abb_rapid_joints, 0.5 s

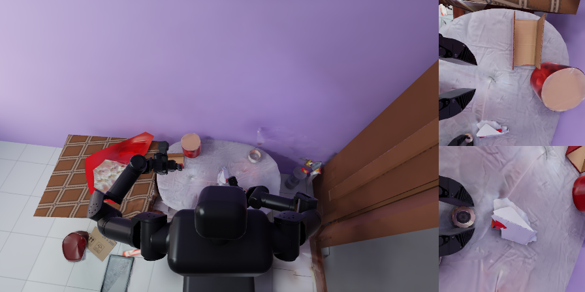R joints -35 -42 84 -102 -71 23 -37, 358 -68 20, 49 29 -82, 50 -86 0, 34. L joints -30 60 -33 -103 131 57 59, 419 251 205, 24 -24 -94, 1 -97 24, 38. Camera -89 12 1426, 48 -1 -88, 0 -100 1
T_ROB_R: MoveAbsJ [-34.7,-42.0,84.1,-102.2,-70.9,22.7,-37.2], vmax, fine, tool0;
T_ROB_R: g_MoveTo 34.5;
T_ROB_L: MoveAbsJ [-29.6,59.6,-32.8,-103.4,130.7,57.1,59.3], vmax, fine, tool0;
T_ROB_L: g_MoveTo 38.3;

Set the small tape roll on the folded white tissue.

T_ROB_R: MoveAbsJ [-43.9,-40.4,82.9,-107.4,-78.1,38.2,-41.5], vmax, fine, tool0;
T_ROB_R: g_MoveTo 23.9;
T_ROB_L: g_MoveTo 39.5;
